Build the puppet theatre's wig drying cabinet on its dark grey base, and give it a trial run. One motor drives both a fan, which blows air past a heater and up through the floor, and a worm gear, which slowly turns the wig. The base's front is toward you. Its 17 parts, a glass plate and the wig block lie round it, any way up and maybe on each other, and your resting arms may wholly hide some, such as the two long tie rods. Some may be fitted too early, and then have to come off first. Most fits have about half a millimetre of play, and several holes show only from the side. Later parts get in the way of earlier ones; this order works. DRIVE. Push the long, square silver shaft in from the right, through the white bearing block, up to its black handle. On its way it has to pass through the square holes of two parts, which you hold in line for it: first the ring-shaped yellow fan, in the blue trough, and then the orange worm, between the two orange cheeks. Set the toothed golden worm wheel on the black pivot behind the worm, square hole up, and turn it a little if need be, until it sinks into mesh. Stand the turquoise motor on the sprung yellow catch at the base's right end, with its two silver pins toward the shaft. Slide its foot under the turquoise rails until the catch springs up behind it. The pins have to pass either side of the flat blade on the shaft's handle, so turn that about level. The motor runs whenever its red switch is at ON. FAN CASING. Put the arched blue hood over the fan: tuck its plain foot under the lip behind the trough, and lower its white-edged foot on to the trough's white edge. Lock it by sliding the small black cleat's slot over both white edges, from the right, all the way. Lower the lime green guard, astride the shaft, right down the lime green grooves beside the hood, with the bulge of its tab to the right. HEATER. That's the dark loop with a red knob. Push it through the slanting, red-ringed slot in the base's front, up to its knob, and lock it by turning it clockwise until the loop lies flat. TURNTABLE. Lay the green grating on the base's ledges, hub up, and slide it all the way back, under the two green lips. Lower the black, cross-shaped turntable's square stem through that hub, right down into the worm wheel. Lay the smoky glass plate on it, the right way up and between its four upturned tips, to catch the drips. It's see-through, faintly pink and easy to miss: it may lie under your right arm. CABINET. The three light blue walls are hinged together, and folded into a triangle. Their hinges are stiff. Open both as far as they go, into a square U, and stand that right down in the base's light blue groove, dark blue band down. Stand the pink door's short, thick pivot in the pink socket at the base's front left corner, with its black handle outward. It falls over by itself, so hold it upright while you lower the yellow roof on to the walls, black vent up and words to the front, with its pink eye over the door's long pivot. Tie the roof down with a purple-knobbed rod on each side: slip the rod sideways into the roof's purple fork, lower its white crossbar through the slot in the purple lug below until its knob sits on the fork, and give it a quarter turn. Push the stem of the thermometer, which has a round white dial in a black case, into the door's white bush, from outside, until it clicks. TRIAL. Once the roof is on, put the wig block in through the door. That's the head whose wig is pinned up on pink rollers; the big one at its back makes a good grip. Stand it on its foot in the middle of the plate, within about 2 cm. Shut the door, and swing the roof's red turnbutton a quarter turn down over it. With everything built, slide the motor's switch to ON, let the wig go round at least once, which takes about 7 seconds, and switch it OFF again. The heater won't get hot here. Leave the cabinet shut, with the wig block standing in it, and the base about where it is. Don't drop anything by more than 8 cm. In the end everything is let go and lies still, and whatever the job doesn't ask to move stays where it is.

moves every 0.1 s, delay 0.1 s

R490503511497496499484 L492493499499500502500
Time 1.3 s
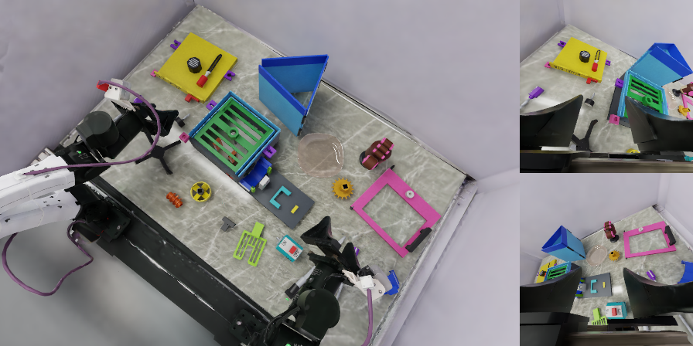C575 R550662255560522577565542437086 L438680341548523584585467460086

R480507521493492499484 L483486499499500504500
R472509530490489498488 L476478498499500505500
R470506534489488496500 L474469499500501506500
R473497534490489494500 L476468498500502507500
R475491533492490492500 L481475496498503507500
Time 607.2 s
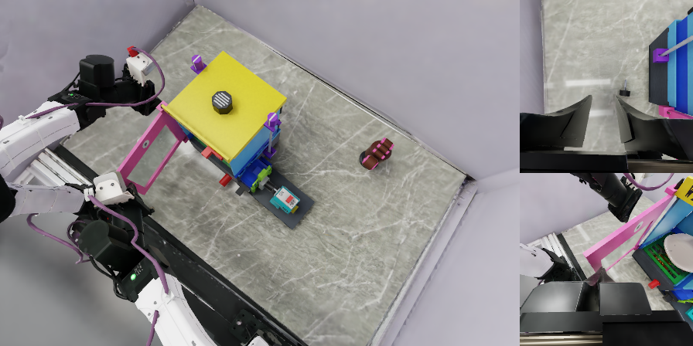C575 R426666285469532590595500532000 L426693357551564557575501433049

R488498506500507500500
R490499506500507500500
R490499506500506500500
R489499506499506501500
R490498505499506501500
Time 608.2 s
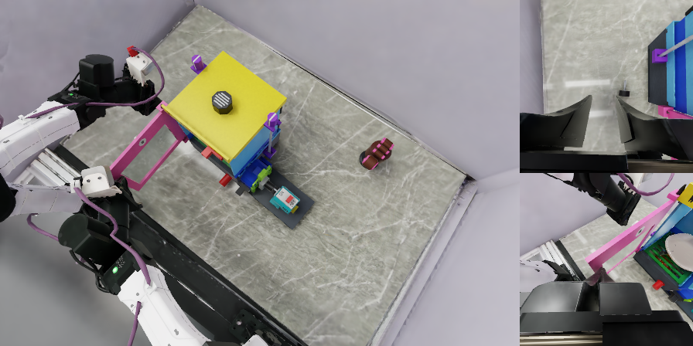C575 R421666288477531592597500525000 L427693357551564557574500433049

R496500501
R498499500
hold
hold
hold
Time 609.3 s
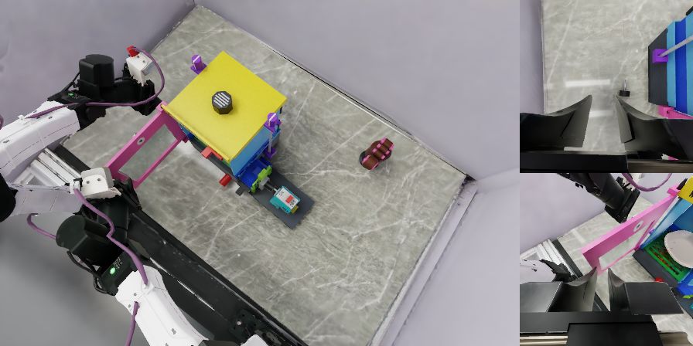C575 R421667288479532592597499522022 L427693357551564557574501433049

R542500489498496483500
R541505496496494476500
R540516502494493471500
R539522503492492468500
R537519503492492468500
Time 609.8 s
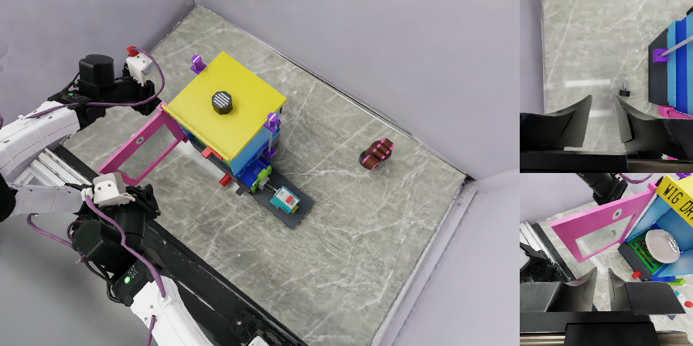C575 R435669284484540590595480526024 L427693357551564557574501433049

R535515504493491469500
R534513505493491469500
R533514506493491469500
R533516506492491469500
R534518507492492468500
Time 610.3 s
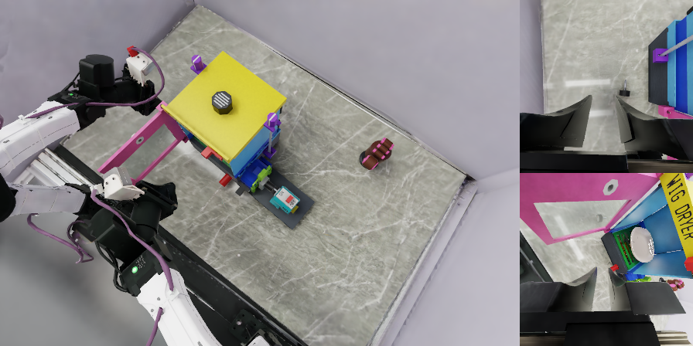C575 R447673285494551586581452534024 L426693357551564557574501433049

R535518507492492468500
R536517508492493468500
R537514508493493468500
R538513508493494468500
R539512508494494468500
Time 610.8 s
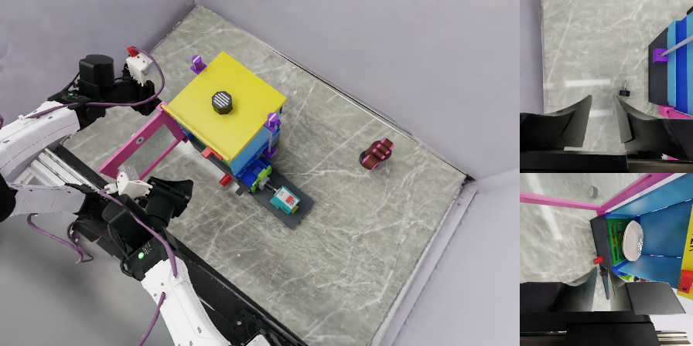C575 R457679287505559581557432546024 L426693357551564557574501433049

R539512508494494468500
R538513508494494468500
R539515506493495468500
R537516507493496471500
R534517507493496474500
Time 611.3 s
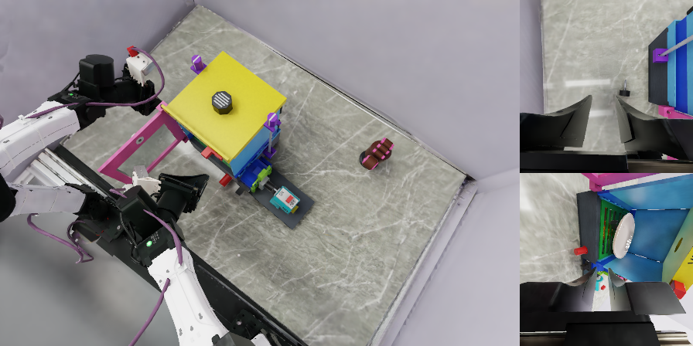C575 R467681291519559578529420553024 L426693357551564557574501433049

R529515510494497480500
R524513511496498486500
R518510511497499490500
R514507509499500493500
R511505508499500495500
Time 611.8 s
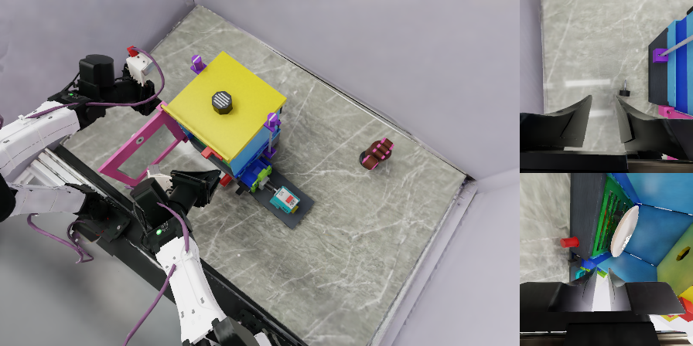C575 R475685294527559576513420558024 L426693357551564557574501433049

R510503510
R510501512
R509500514
R507499513
R505499510
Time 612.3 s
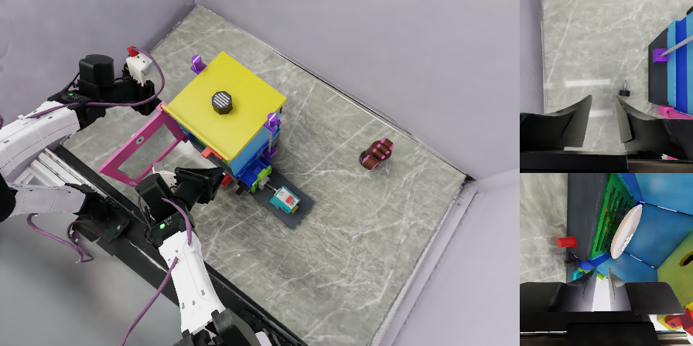C575 R477686297529560575510420559024 L426693357551564557574501433049

R504500507
R504500505
R504500505
R504501505
R504500505
R504501504
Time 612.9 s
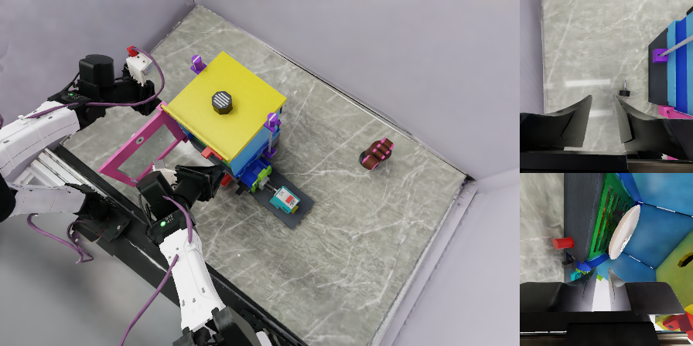C575 R477686298530559575510420559024 L426693357551564557574501433049

R502501502
hold
R499502500
R499502499
R499502499
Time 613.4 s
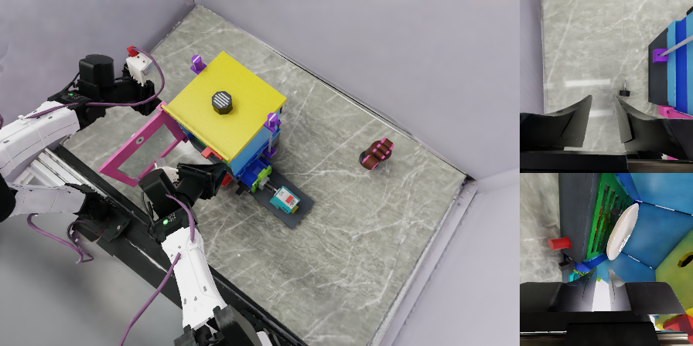C575 R478686299530558576510419558024 L426693357551564557574501433049

R500502499
R500502499
R500502499
R501502499
R501501499
R501501499
R501501499
R501501499
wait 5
R502501504
R503502509
R504502513
R504499517
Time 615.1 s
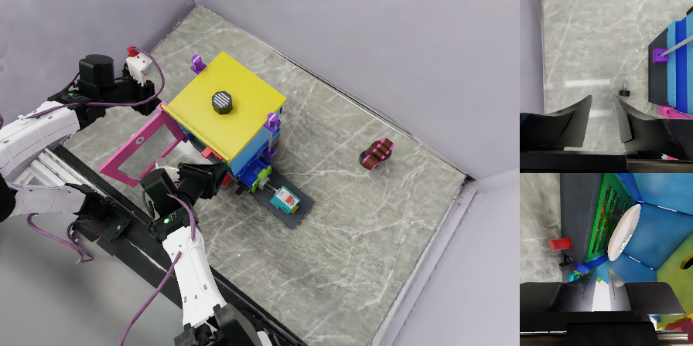C575 R479687299530559575510420559024 L426693357551564557574501433049

R502495520
R500492520503499502500
R499494518503499502500
R498496516503499502500
R497495513503499502500
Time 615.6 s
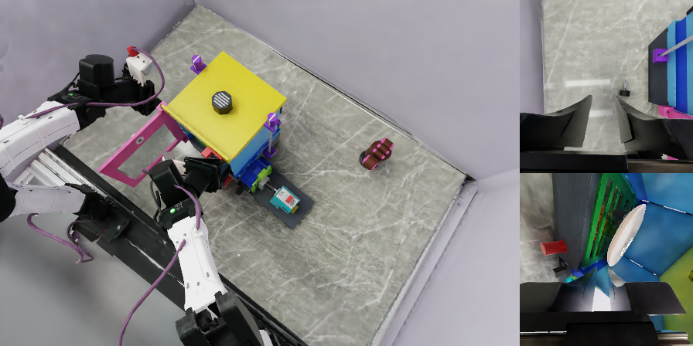C575 R481690304531561573510421561024 L426693357551564557574501433049

R497494513504499502500
R497494514504499502500
R497493514505499502500
R498494514504499502500
R498495514504499502500
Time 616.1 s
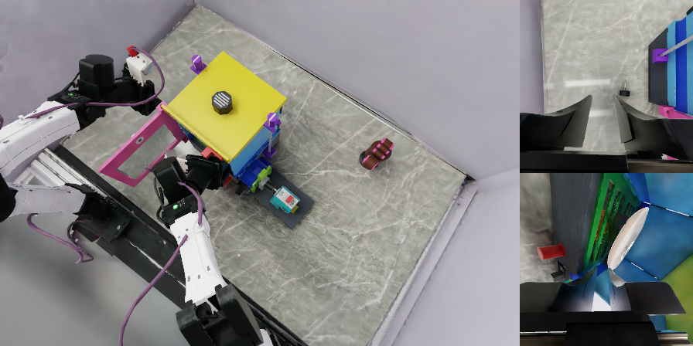C575 R482692306531561573509422561024 L426693357551564557574501433049

R498494513504499502500
R497492512504500502500
R496490511505500502500
R495488510505500502500
R495489509504499502500
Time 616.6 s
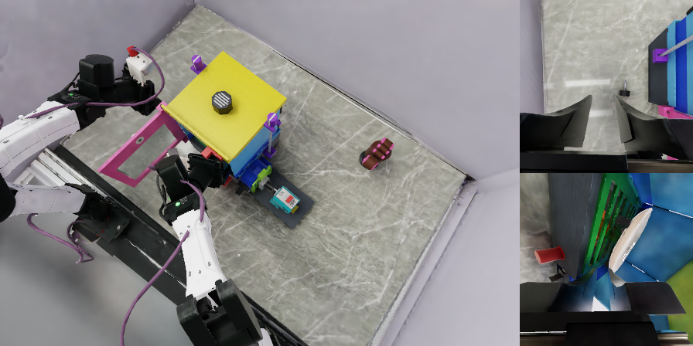C575 R483693307530561573509422562024 L426693357551564557574501433049

R496488508504499502500
R496489508504500502500
R497492506503500501500
R499495504
R500498501
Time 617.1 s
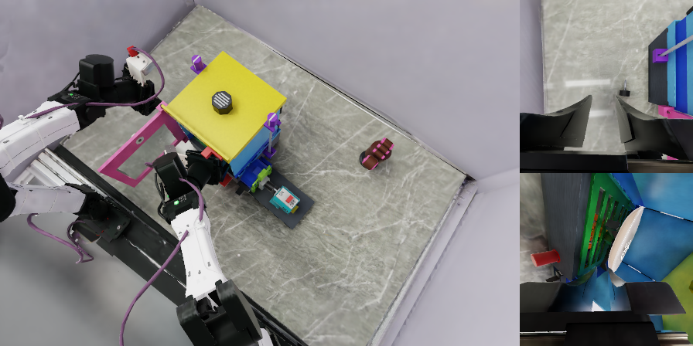C575 R481690309529559575510420559024 L426693357551564557574501433049

hold
R501501499
R501501499
R501501499
R501501499
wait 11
R501502498
R500503498
R500504498
R500504497
R500505497
R500506496
R500506495
R500507494
R500507493
R500506493
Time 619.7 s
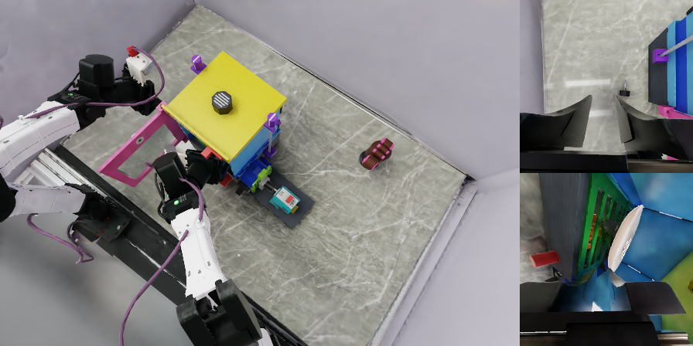C575 R481691309529559575510420559024 L426693357551564557574501433049

R499504492
R497503491
R495501489
R493499488
R492497487
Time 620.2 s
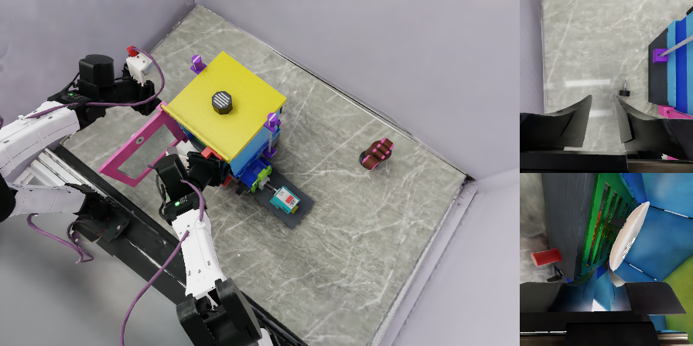C575 R482692308531559574509420560024 L426693357551564557574501433049

R492495486502500503500
R494495487502500503500
R496493489502500503500
R496490492503500503500
R496488494503500504500
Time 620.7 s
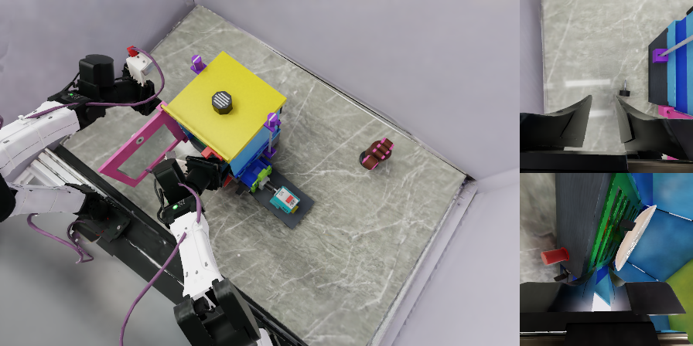C575 R481694306531560574508421561024 L426693357551564557574501433049

R496488494503500504500
R496488494503500504500
R496490494503500503500
R496494496
R498501498
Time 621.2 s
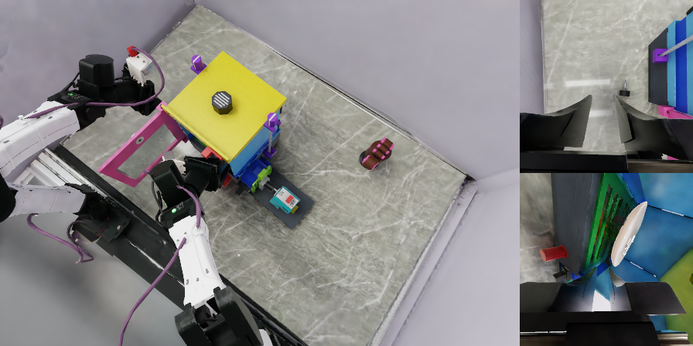C575 R480690305530559576510419558024 L426693357551564557574501433049

R500504500
R501505500
R501503501
R501503501
R501503501
R501503500
R501503500
R501503500
R501503500
R501503500
R501503500
R501503500
R501503500
R501503500
R501503500
R500502500
hold
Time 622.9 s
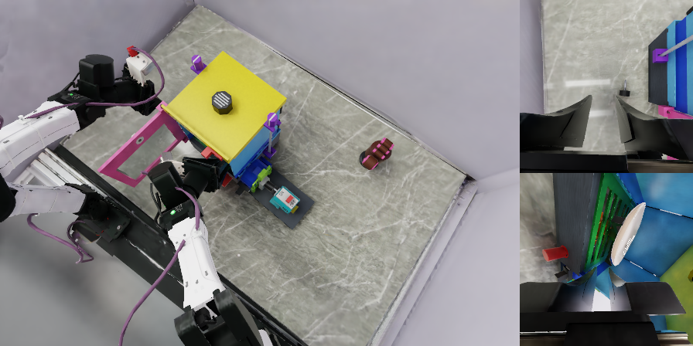C575 R480691304529558576510419558024 L426693357551564557574501433049

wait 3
R500496501
R500491501
R500488500
R500484500
R500481502
R500479504
R500479508
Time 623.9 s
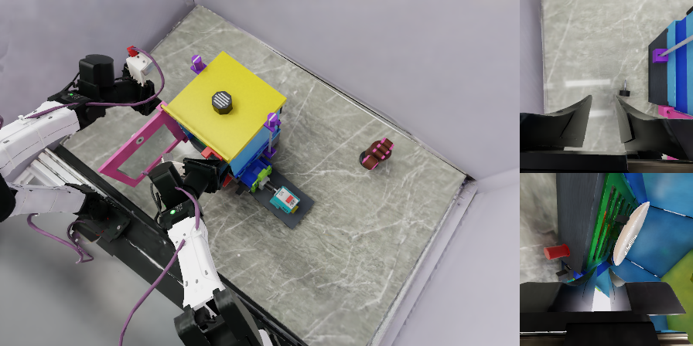C575 R480691304530560575510420560024 L426693357551564557574501433049

R500482509501499501500
R500486509
R500489509500498501500
R501492510
R500494510500497501500
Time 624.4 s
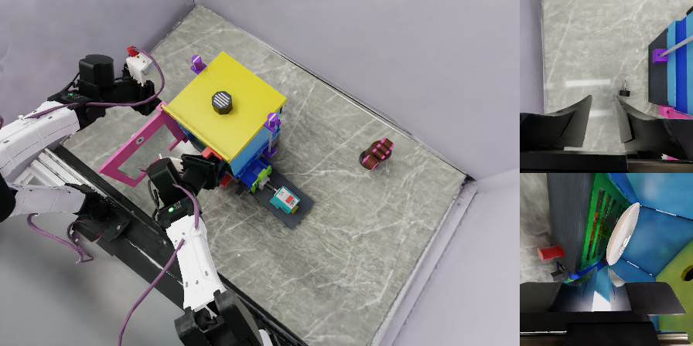C575 R480688306530558576510419558024 L426693357551564557574501433049

R499495511500497502500
R497495512500496502500
R496495513500496503500
R495494513501496503500
R495494512502497503500
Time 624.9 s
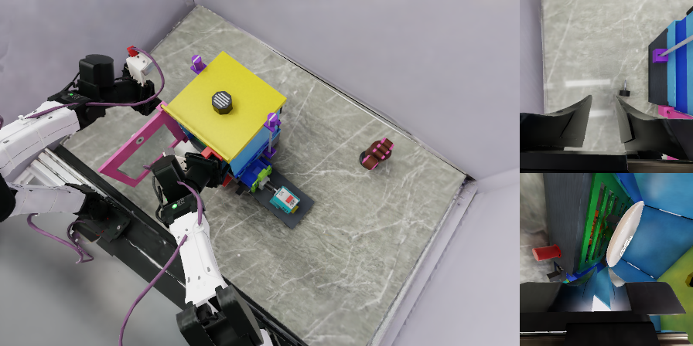C575 R481689307530559575509420560024 L426693357551564557574501433049

R494493510502497503500
R494493510502497503500
R494492509502497503500
R494491509502497504500
R494491508502497504500
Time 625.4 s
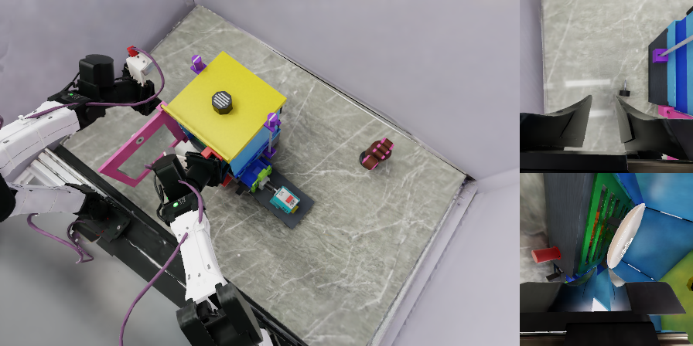C575 R481690308530560575508421560024 L426693357551564557574501433049

R495491508502498503500
R495491507502498503500
R496493505502499502500
R498497502
hold
